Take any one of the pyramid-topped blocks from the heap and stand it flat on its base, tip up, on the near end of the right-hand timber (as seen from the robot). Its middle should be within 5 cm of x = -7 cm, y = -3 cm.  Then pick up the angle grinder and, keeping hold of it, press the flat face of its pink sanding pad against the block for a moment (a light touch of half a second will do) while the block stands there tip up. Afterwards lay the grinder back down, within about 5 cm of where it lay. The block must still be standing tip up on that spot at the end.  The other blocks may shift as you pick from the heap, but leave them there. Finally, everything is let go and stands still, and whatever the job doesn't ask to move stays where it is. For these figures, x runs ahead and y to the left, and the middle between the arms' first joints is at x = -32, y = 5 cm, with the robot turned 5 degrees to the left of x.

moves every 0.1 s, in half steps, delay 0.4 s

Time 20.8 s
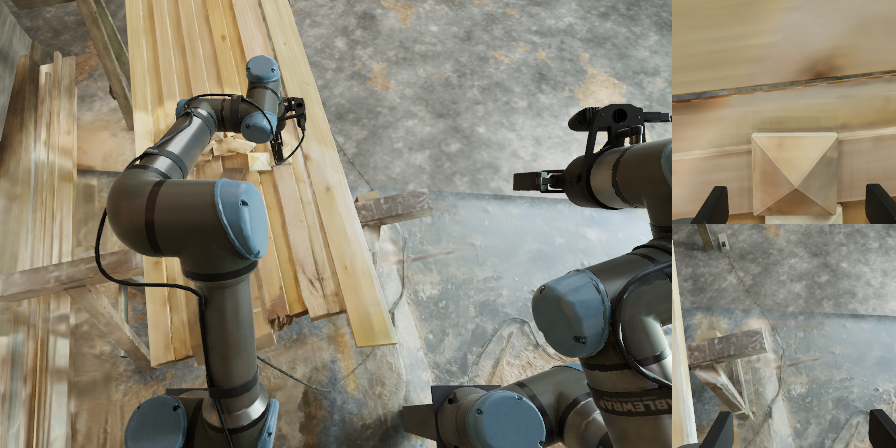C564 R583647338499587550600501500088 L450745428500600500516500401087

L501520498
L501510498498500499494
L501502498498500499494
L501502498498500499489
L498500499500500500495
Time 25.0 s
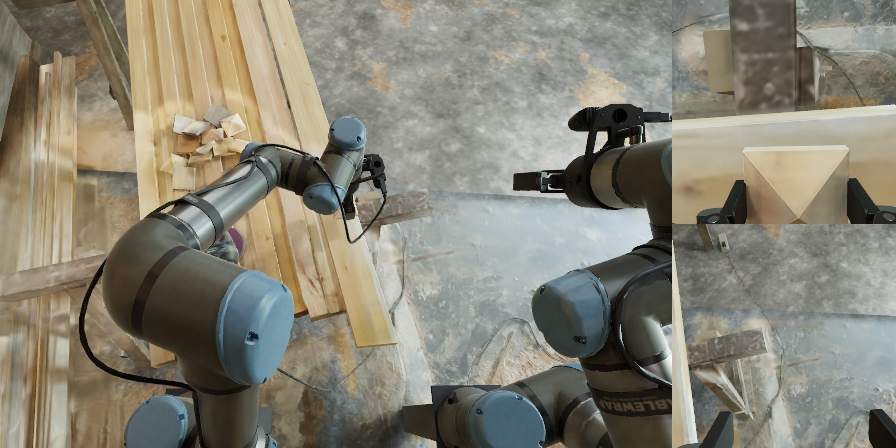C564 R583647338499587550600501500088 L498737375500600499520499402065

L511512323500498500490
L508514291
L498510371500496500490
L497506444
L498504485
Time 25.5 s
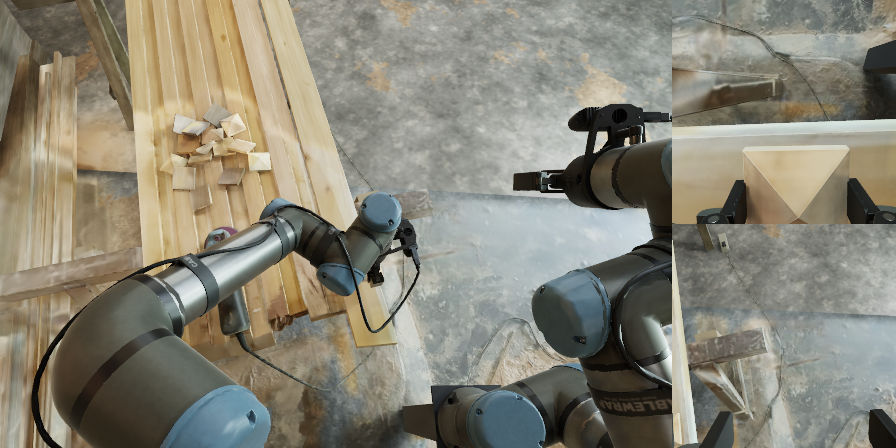C564 R583647338499587550600501500088 L513738326500600500523499403065

hold
hold
hold
L501514498
L503524499
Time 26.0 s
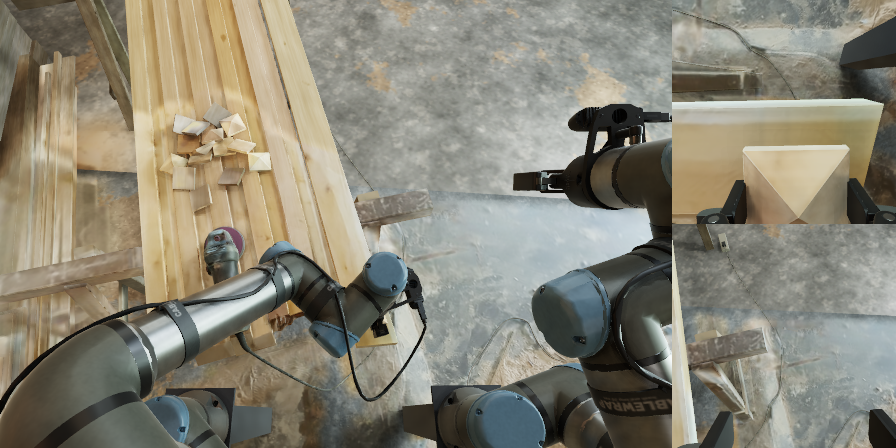C564 R583647338499587550600501500088 L514739304500600500525500403065

L503534499
L503536499
L503536499
L503532499
L501524498
L501516498
L500512500
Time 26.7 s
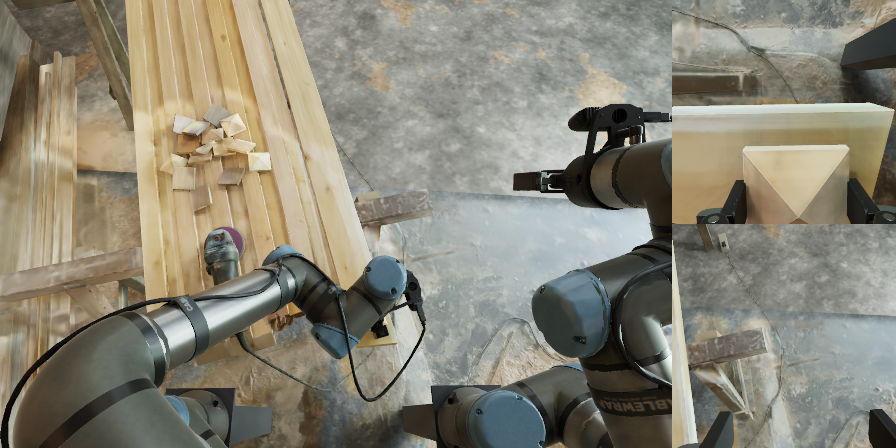C564 R583647338499587550600501500088 L514744304500600500525500403065

L498510499
L498508499500500500523
L498504499500500500523
L500504500500500500523
L498502499500500500515
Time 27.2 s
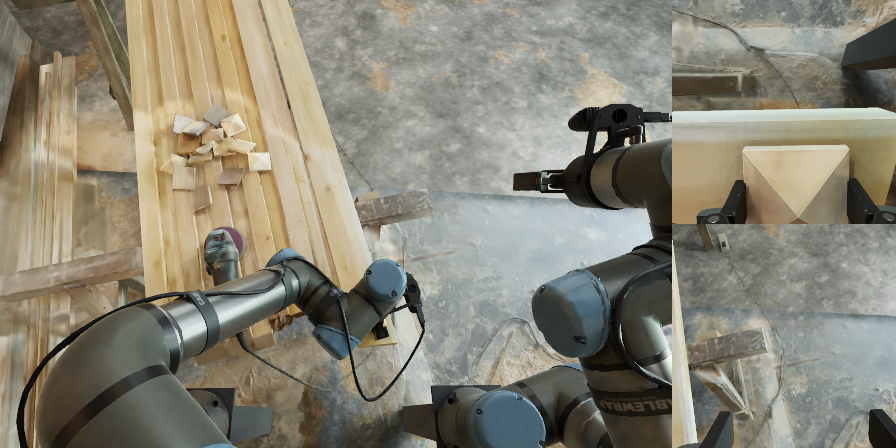C564 R583647338499587550600501500088 L515748304500600500525500403065

hold
hold
hold
hold
hold
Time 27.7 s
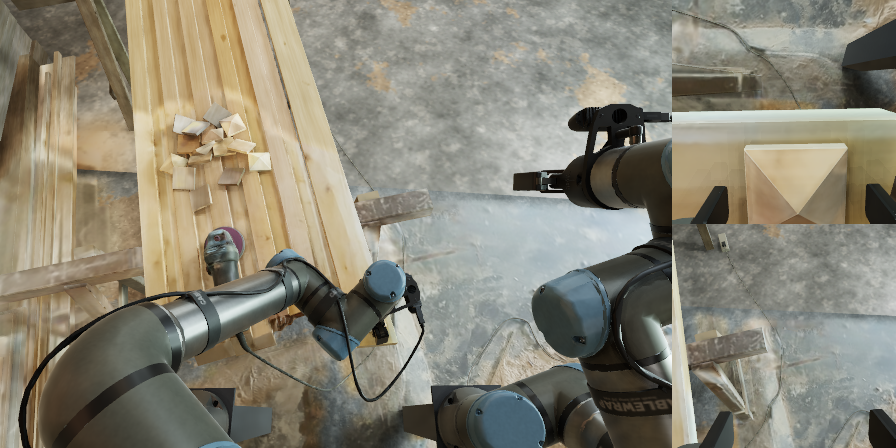C564 R583647338499587550600501500088 L514749304500600500525500403088

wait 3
L500488500
L500476500
L500466500
L502466501
L502466501
L502466501
L502466501
L502466501
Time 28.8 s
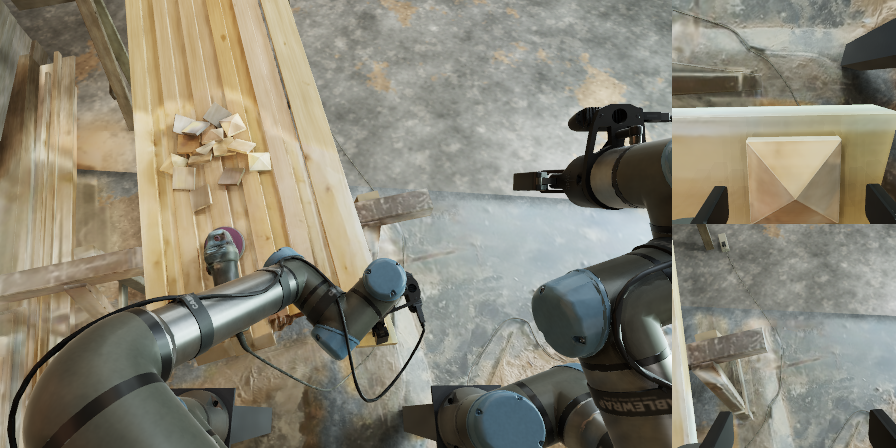C564 R583647338499587550600501500088 L514745303500600500525500403088

L502478501
L500490500
hold
hold
L493496507500496500500
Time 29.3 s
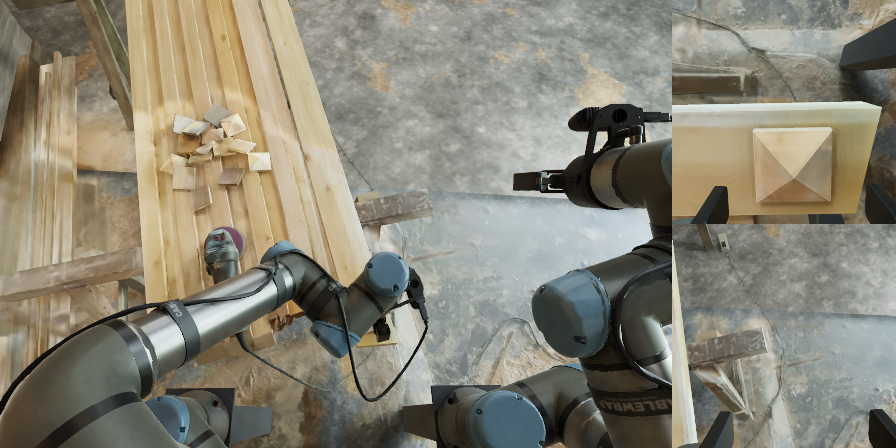C564 R583647338499587550600501500088 L514739304500600500525500403088

L470490526500484500500
L435480551503468499500
L399472571504450498500
L367466585505436496500
L340464587505424496500
L322464578506416494500
L310466563508410495500
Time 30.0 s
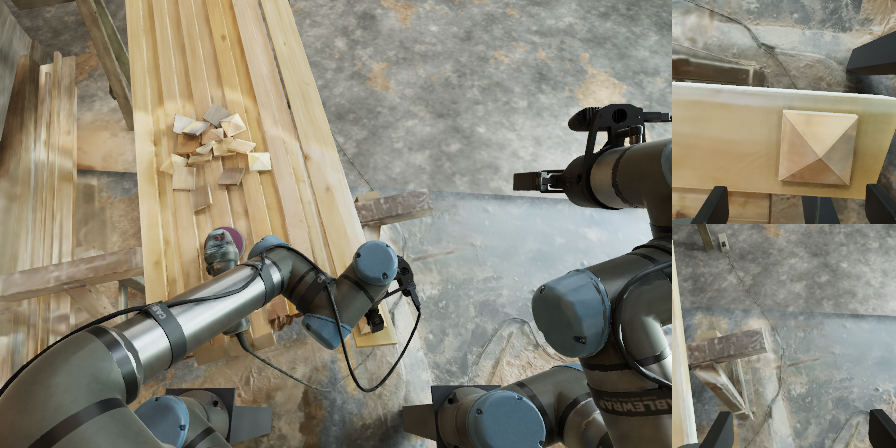C564 R583647338499587550600501500088 L507735309501600501537500407088

L304470546508408495500
L307476526508410495500
L319482507508412495500
L339488494508418495500
L364494484507426497500
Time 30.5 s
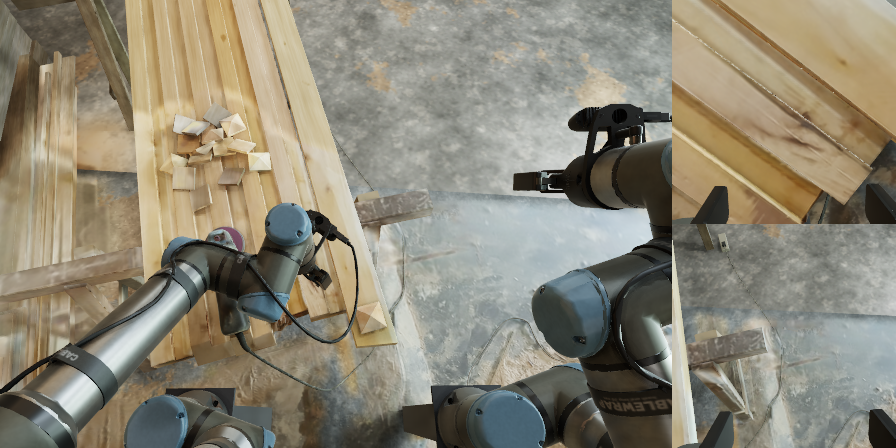C564 R583647338499587550600501500088 L474728326503600506580502440088

L388498480506438499500
L418500480504454500500
L450500485503472499500
L479500492500488500500
L495500497
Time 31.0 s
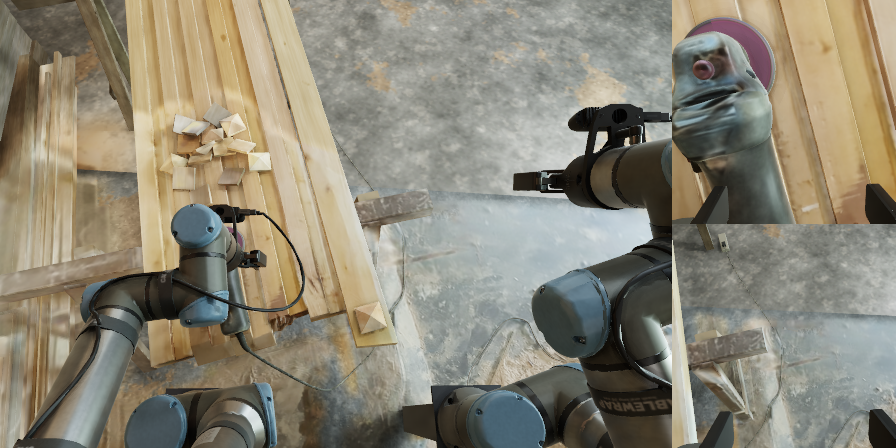C564 R583647338499587550600501500088 L435724328499599513600500503088

hold
hold
hold
L500512500
L500524500
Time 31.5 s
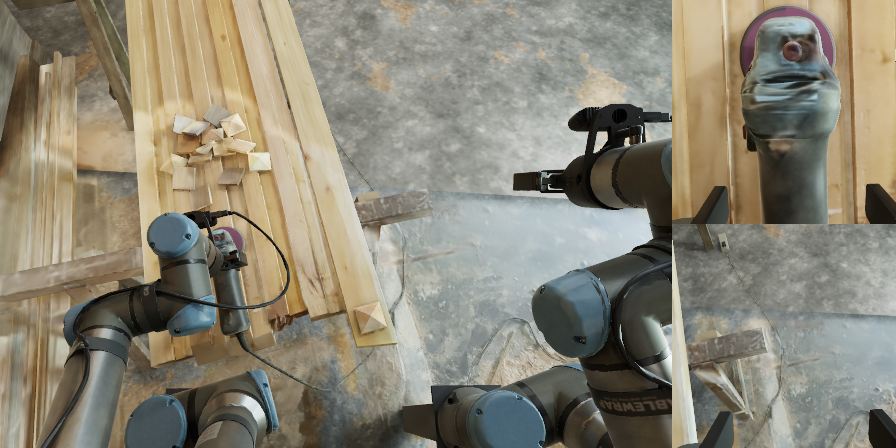C564 R583647338499587550600501500088 L424724325496599515597500524088

L499536497
L499536497
L500536496500502500500
L499534497
L499534497500502500493
L500534500500500500493
L501534498500500500494
